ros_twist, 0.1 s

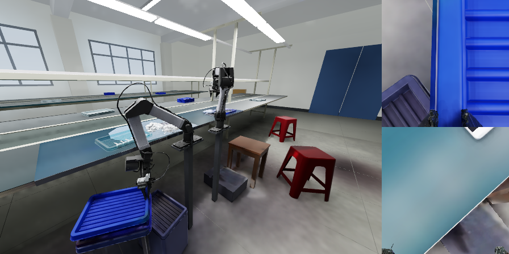R 214 -377 244, 38 -34 -86, -67 -74 0, 50. L -13 493 -190, -56 32 -77, 50 87 0, 14. Camera -543 710 371, 66 -68 -32, -71 -70 0

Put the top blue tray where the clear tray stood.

right_twist: {linear: {x: 0.000, y: 0.000, z: 0.000}, angular: {x: 0.00, y: 0.00, z: 0.00}}
right_gripper: {position: 0.050}
left_twist: {linear: {x: -0.131, y: -0.024, z: 0.213}, angular: {x: 0.05, y: -0.01, z: 0.02}}
left_gripper: {position: 0.000}
